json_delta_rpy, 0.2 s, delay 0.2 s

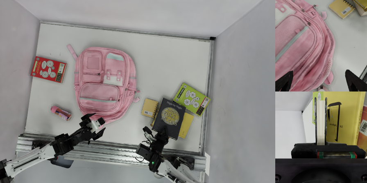R 208 -287 119, 83 -31 -47, -45 14 -88, 14. L 209 87 140, 44 -44 -78, -77 -63 -8, 96. Camera 357 -126 1174, 4 1 -100, 10 -99 -1

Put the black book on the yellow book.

{"right": {"position": {"x": -3.9, "y": -1.4, "z": -4.2}, "rotation": {"roll": -0.2, "pitch": 0.0, "yaw": -0.2}, "grip": 0.00}}
